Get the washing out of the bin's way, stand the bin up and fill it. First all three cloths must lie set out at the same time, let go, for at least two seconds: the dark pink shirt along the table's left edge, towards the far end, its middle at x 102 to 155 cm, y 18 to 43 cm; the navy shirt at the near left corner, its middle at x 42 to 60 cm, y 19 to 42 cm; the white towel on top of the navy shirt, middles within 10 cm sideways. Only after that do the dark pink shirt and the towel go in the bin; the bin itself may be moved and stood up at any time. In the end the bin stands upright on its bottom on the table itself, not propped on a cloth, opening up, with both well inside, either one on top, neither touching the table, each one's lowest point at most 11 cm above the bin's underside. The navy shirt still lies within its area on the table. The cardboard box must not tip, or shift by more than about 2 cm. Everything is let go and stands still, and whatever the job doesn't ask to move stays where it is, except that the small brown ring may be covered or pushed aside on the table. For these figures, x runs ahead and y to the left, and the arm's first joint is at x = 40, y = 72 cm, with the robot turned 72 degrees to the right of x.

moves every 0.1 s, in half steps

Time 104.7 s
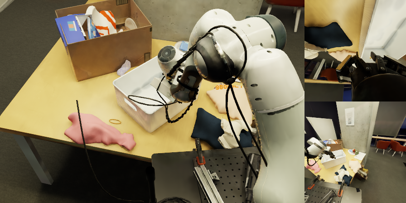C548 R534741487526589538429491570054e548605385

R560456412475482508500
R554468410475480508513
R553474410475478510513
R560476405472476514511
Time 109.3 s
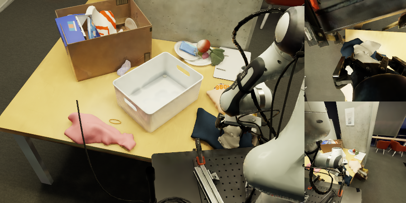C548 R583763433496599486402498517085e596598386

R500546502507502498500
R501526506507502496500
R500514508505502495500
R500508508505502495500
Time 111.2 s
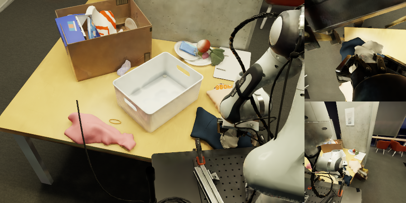C548 R583767434497599490402499518057e595601389

R490388508500504500490
R481360518498510500490
R476344523497516497490
R465344533497522497490
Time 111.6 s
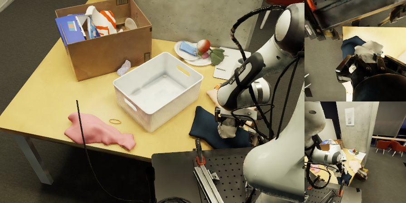C548 R580755439497600491402499521056e594594383

R456352539497526495490
R452368544497528497490
R449380549497528497490
R457402543497524497490
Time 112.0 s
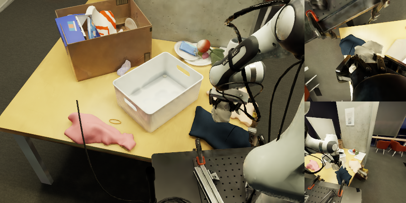C548 R571736448498600492406500534056e589585375

R462418536497522497490
R477442517496516499490
R488458505496510501490
R499470496496506501490
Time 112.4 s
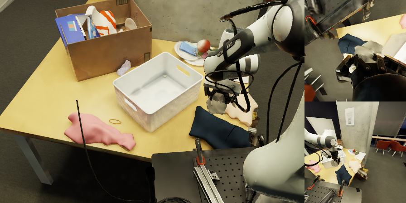C548 R567731452498600493408501540056e586584373

R502474492496504501490
R502474492
R502474492
R501474494
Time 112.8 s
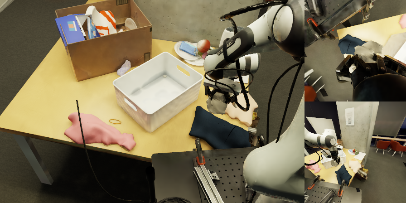C548 R567730452498600492409502541056e586584373

R501480496
R501488496
R501496496
R501502496
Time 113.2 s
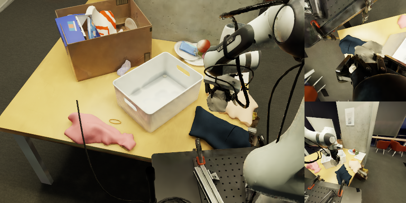C548 R567727452498600491409502542056e586582371

R503506497
R503506497
R500506498
R500504498
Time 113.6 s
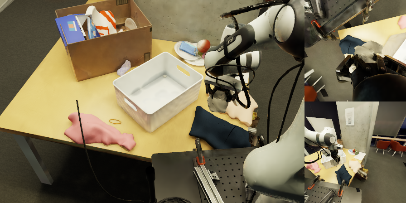C548 R568727451498600491409502541056e586582371

R498504500
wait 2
R499502504
R499502504
R499502504
R499502504
R499502504
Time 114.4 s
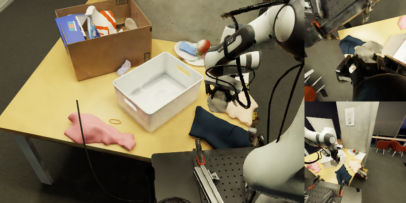C548 R568727451498600491409502541056e586582371

hold
hold
hold
hold
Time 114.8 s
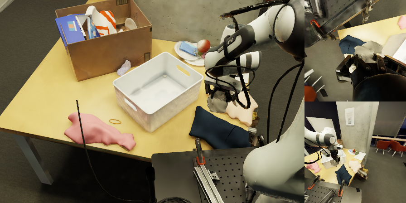C548 R568727451498600491409502541056e586583371

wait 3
R482498522502502500490
R463498543504506501490
R444498563504508501490
R428498575504512501490
R423500582504512499490
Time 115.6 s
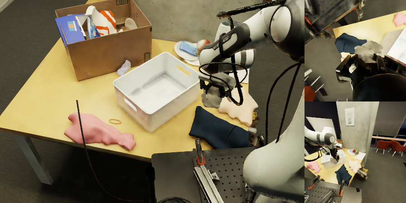C548 R562726457496600494409499542056e585584373

R423502582502514499490
R429504582502514499490
R435504581501514496490
R458504562499510496490
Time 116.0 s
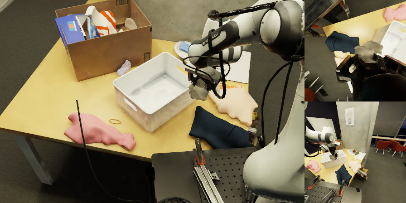C548 R549726469493600498412495547056e582589380

R458504562499510494490
R455504565499510494490
R447502574502512492490
R459504558500510492490
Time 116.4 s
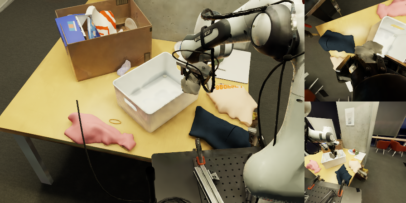C548 R541725478492600500414493550056e579594384

R456504562500510492490
R457504566500510492490
R451504577502512490490
R463504561502510490490
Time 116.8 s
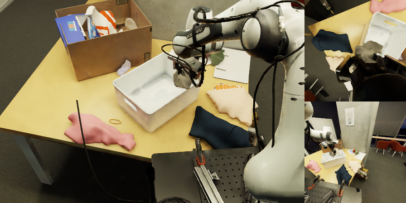C548 R535725485491600502416492553056e576598388

R458506562502510490490
R455506565502510490490
R449504576502512490490
R462506563500510490490
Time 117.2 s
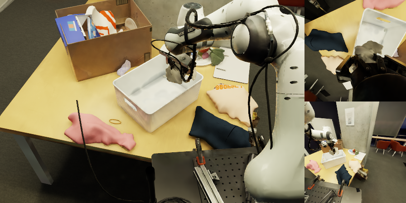C548 R526724494491599505418490556056e571605392

R459512566502510490490
R456518570502512490490
R450520579504512491490
R462518563502510490490
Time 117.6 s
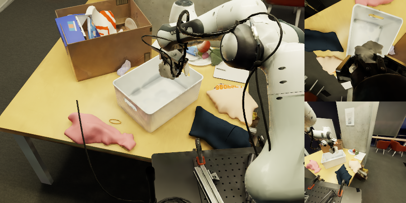C548 R518725503491599507420489559056e567613396

R463536559504510491490
R466552558506510491490
R466562558508510492490
R474580549508510492490
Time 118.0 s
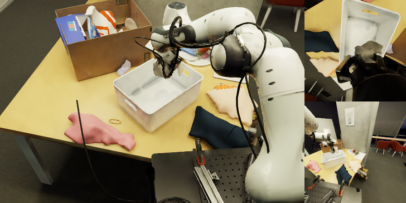C548 R512731509490599509422487561056e563624400

R482594539508508492490
R490594533510506494490
R496596526512506495490
R499596522514506495490
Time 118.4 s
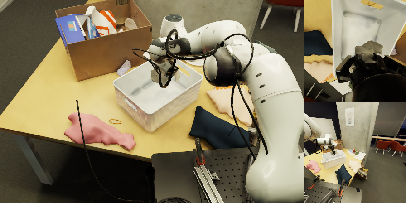C548 R510745512490599512423484562056e560634402

R500590516512504495490
R499588514514504495490
R499588514514504495490
R499586512515504495490
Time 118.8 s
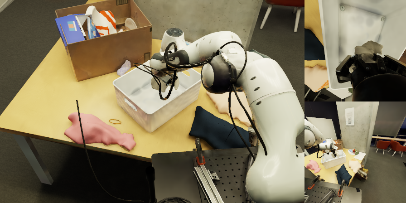C548 R510758512488598517424480561056e560642403

R497584512515504495490
R498560510512502495490
R498554510512502495490
R497546512512502495490
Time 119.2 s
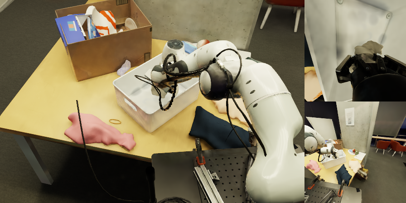C548 R510768512487597522424476561056e559649403

R497542512511504497490
R498538510509504496490
R498534508509502496490
R496528507508502494490
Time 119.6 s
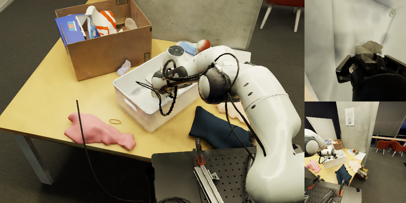C548 R510773513485596525425473560056e559653403

R496526507508502494490
R496524507508502494490
R496524507508502494490
R497526505507502496490
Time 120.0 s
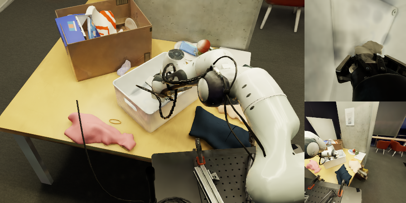C548 R510776513485595527425472560056e559655403

R497522505507502496490
R497516505505502495524
R499510506504502493524
R499506506504502493524
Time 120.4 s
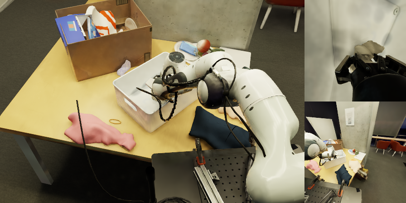C548 R510778513485595528425470559066e559657403

R497504505504502493518
R497506503502502492509
R496508501
R498508500
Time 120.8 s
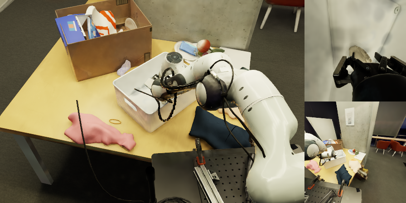C548 R509778514487594530425471559080e557658402

R502506499
R504502499
R506500499
R504498499
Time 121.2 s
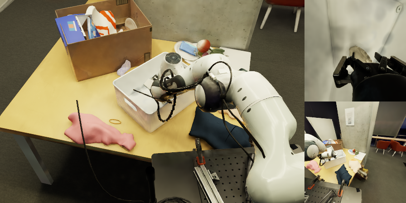C548 R510779514488595530425472560080e557659402

hold
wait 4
R502462492
R503426488500496502500
R505380481498488500500
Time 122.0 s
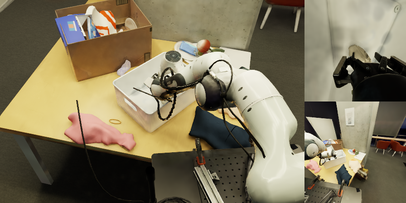C548 R510775515488595530425472559080e557655402

R507344471497478497500
R510332457493464494500
R514332444490452489500
R511356431489444487500
